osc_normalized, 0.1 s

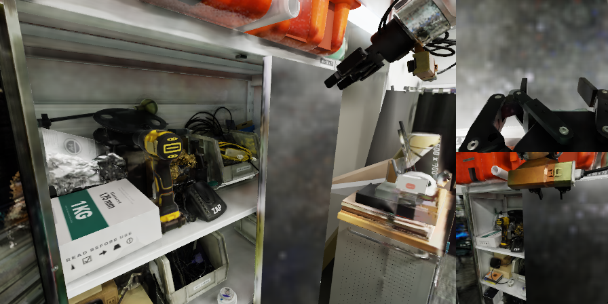R 565 -77 651, 77 20 -60, -24 97 2, 71. Camera 167 442 603, 86 -46 -21, -47 -88 1

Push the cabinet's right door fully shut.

[-0.018, 0.000, -0.003, 0.000, 0.000, 0.000, -0.99]
